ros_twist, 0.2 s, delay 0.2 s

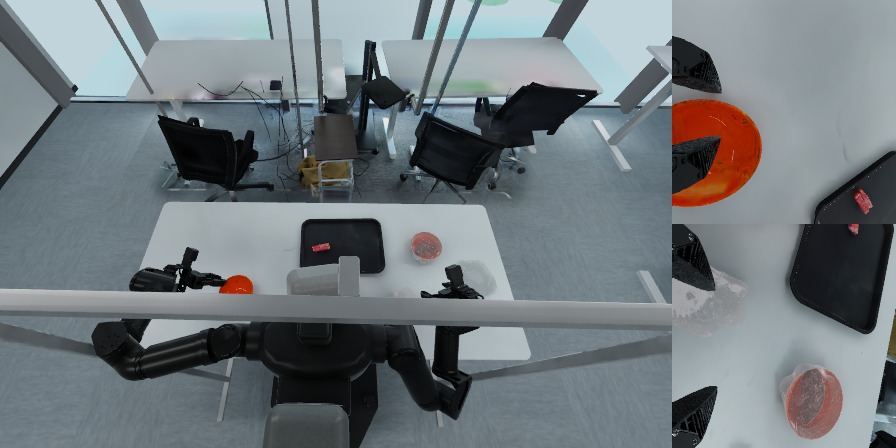R 270 -444 184, 52 22 -83, 37 -93 -2, 92. L 321 459 92, 32 -50 -80, -47 -82 33, 43. Camera -140 -47 1351, 52 0 -85, 2 -100 1

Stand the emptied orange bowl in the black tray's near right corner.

right_twist: {linear: {x: 0.000, y: 0.000, z: 0.000}, angular: {x: 0.00, y: 0.00, z: 0.00}}
right_gripper: {position: 0.092}
left_twist: {linear: {x: 0.016, y: 0.008, z: -0.144}, angular: {x: 0.00, y: -0.01, z: 0.00}}
left_gripper: {position: 0.044}
